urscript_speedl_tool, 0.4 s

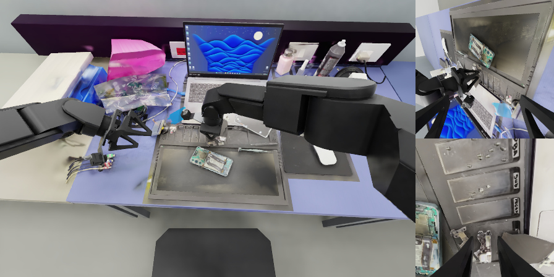R 13 587 362, -1 100 -2, 21 2 98, 29. L -194 457 266, 76 65 0, -65 76 0, 89. Base. Camera 617, 0 86 50, 100 0 0

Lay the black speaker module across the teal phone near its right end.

speedl(in_tool([-0.001, -0.003, 0.005, 0.00, 0.00, 0.00]), a=5) # right
rq_move(175) # right
speedl(in_tool([0.000, 0.000, 0.000, 0.00, 0.00, 0.00]), a=5) # left
rq_move(25) # left
set_base([0.000, 0.000, 0.000])
